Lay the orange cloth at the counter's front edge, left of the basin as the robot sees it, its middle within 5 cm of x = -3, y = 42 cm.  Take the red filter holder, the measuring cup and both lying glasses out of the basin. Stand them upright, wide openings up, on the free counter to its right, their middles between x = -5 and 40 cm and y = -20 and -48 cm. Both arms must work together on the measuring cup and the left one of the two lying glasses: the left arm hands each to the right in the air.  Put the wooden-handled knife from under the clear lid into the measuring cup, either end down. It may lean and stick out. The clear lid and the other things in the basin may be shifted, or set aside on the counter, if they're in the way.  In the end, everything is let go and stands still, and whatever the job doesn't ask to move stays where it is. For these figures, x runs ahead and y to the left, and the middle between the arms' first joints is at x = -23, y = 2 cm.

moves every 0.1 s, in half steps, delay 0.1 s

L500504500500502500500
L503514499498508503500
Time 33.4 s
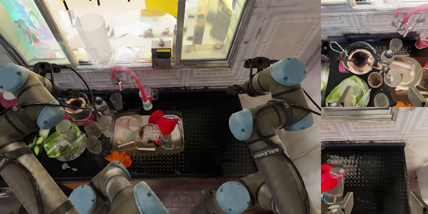C557 R579669377498588547600501503087 L396667372498589546600501501088

L507528500495516507500
L513542499493526510500
L516558499492534512500
L518572495490542515500
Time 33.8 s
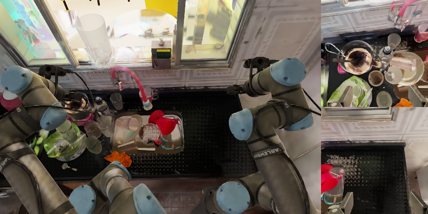C557 R579669377498588547600501503087 L398674372500590543599506486088

L523584491489548516500
L527592489488554518500
L532598485486558520500
L535604481486564520500
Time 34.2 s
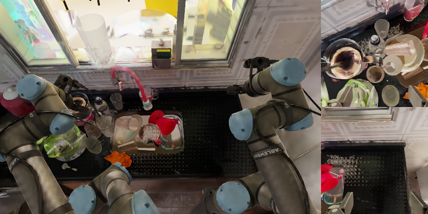C557 R579669377498588547600501503087 L403690370503593536588515454088

L539610476485568519500
L539614471485570519500
L541614465485572519500
L543614459485574519500
